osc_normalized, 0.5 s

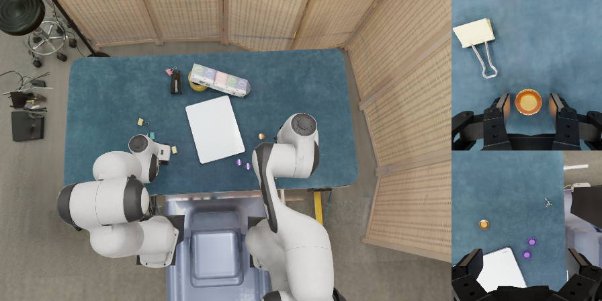R 329 -252 308, -2 1 -100, -100 3 2, 85. L 327 273 20, -1 1 -100, -100 3 1, 42. Camera 101 -50 1427, 19 0 -98, 3 -100 0

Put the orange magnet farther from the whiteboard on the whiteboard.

[0.000, 0.000, 0.000, 0.000, 0.000, 0.000, -1.00, 0.009, 0.010, -0.005, 0.000, 0.000, 0.000, 0.02]
